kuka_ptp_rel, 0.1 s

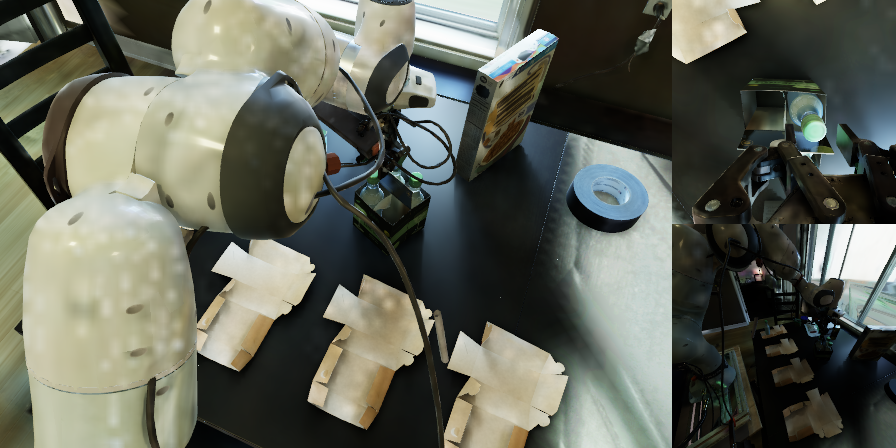R joints 6 35 -15 -96 11 129 21, 671 -81 195, -1 0 -100, 55 84 -1, 44. Camera 0 -175 955, 56 14 -81, 24 -97 0

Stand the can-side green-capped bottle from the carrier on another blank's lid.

PTP_REL {A1 -0.15, A2 0.79, A3 0.24, A4 -0.10, A5 0.11, A6 1.03, A7 -0.13}
GRIP(44.2)
